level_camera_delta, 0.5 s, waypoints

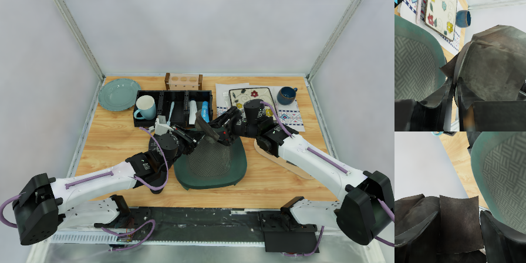R 41 640 382, -70 54 48, 35 83 -43, 45. L 2 642 368, 47 29 84, 35 -93 12, 6. Camera 856, -1 86 51, 100 1 0

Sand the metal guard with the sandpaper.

R500479493502497504455 L501497502501500499494
